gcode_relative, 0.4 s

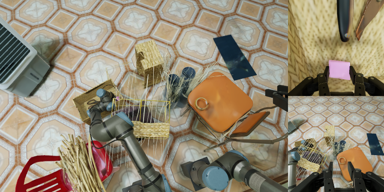R 279 -332 1067, 60 0 -80, -1 -100 0, 40. L 809 199 35, 6 -27 -96, 98 21 0, 52. Camera 241 98 1487, 33 -11 -94, -32 -95 0

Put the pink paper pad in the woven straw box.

T1 G91 G1 X0.0 Y0.0 Z0.0 A0.0 B0.0 C0.0 S40.4
T2 G91 G1 X-0.3 Y2.0 Z20.0 A0.0 B0.0 C0.0 S67.2
